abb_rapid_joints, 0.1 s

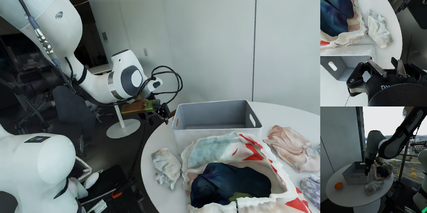R joints 56 -15 -33 -156 -28 157 5, 415 194 205, 26 5 -96, -64 76 -13, 73. Camera 188 -392 556, 36 85 -40, 87 -46 -20
MoveAbsJ [55.8,-14.6,-33.5,-155.6,-28.3,156.8,5.2], vmax, fine, tool0;
g_MoveTo 72.9;

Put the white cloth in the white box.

MoveAbsJ [60.7,-17.1,-39.5,-153.8,-21.4,147.5,-16.2], vmax, fine, tool0;
g_MoveTo 88.0;
